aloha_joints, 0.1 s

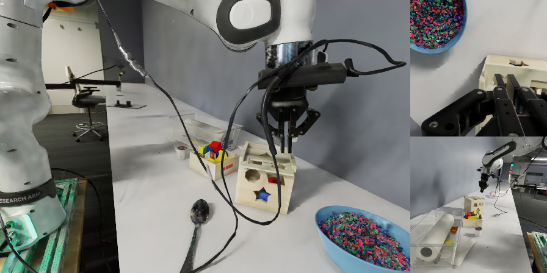R joints -10 10 -20 -104 6 124 -82, 572 -312 199, 14 -6 -99, -76 63 -15, 10. Camera 211 -623 360, 42 85 -32, 90 -42 5
[-0.172, 0.183, -0.356, -1.823, 0.103, 2.166, -1.438, 0.12]

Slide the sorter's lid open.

[-0.134, 0.221, -0.342, -1.757, 0.061, 2.080, -1.329, 0.11]
